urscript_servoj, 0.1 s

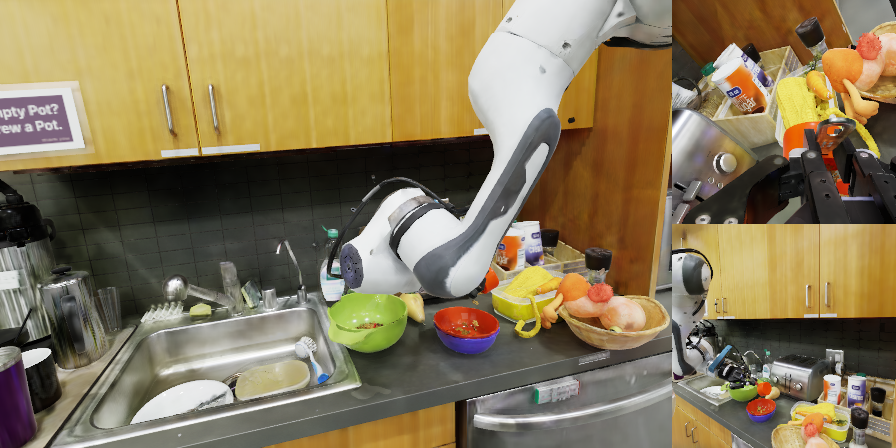R joints 20 24 16 -122 -66 85 4, 489 51 191, 19 -94 -27, -84 -2 -54, 17. Camera -19 577 450, 90 -38 -20, -40 -91 -8
servoj([0.3425, 0.4204, 0.2812, -2.1323, -1.1604, 1.4780, 0.0725])
rq_move(206)

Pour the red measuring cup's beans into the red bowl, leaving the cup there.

servoj([0.3868, 0.4825, 0.2744, -2.1096, -1.2450, 1.3944, 0.0282])
rq_move(255)
